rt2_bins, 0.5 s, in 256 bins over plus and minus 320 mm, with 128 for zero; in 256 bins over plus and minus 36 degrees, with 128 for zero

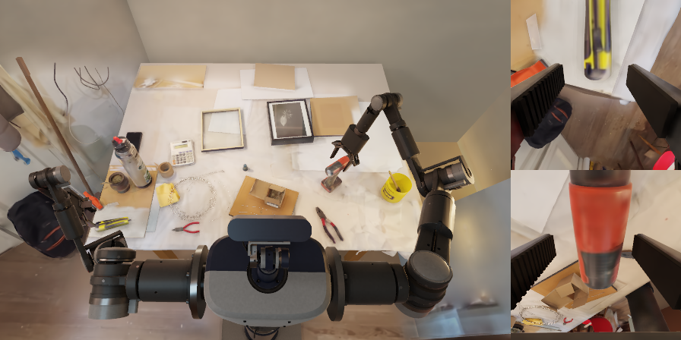R 552 -318 167, -15 23 -96, -82 -57 -1, 73. L 320 706 105, 3 -7 -100, -97 -25 -1, 60. Camera -165 15 1293, 52 2 -85, 1 -100 -1

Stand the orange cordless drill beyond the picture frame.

0 128 128 125 128 128 128 186 128 128 128 128 128 128 45
